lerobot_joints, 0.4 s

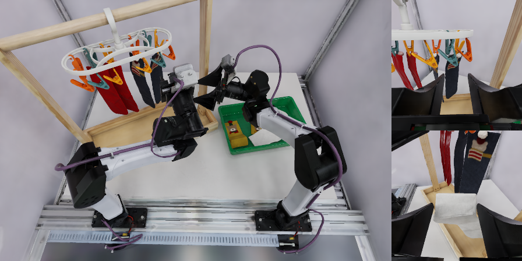R joints 23 101 69 45 -57 13, 377 16 311, 16 98 13, 99 -15 -3, 81. L joints -59 94 70 84 -72 59, 328 97 421, 89 36 27, 38 -93 0, 41. Camera -121 8 864, 51 2 -86, 2 -100 -1
{"right_j1.pos": 23.2, "right_j2.pos": 101.2, "right_j3.pos": 69.0, "right_j4.pos": 44.9, "right_j5.pos": -56.9, "right_j6.pos": 12.6, "right_grip.pos": 93, "left_j1.pos": -59.0, "left_j2.pos": 94.3, "left_j3.pos": 70.0, "left_j4.pos": 83.6, "left_j5.pos": -71.9, "left_j6.pos": 58.8, "left_grip.pos": 47}

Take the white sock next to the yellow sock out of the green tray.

{"right_j1.pos": 25.4, "right_j2.pos": 106.4, "right_j3.pos": 73.5, "right_j4.pos": 62.8, "right_j5.pos": -55.6, "right_j6.pos": 26.0, "right_grip.pos": 87, "left_j1.pos": -58.6, "left_j2.pos": 93.9, "left_j3.pos": 70.6, "left_j4.pos": 82.0, "left_j5.pos": -71.6, "left_j6.pos": 59.2, "left_grip.pos": 46}
